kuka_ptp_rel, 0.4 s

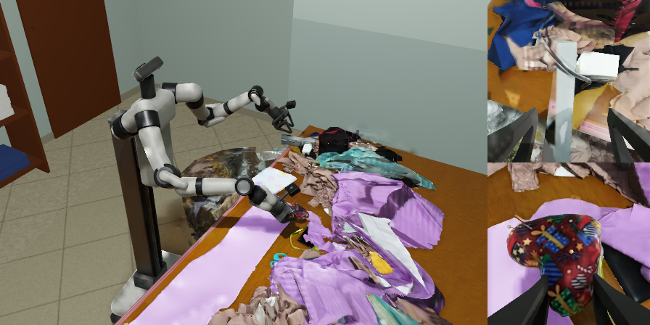R joints -38 26 -21 -77 10 39 -48, 647 -161 63, 47 53 -70, 75 -66 1, 36. L joints 2 37 33 -125 49 78 4, 495 410 106, 73 8 -68, 11 -99 0, 61. Camera 911 -1460 1207, -27 78 -56, 94 33 0

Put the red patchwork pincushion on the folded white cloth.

R: PTP_REL {A1 0.74, A2 0.15, A3 -0.40, A4 -2.01, A5 0.64, A6 1.46, A7 1.09}
R: GRIP(0.0)
L: PTP_REL {A1 0.00, A2 0.00, A3 0.00, A4 0.00, A5 0.00, A6 0.00, A7 -0.08}
L: GRIP(62.1)
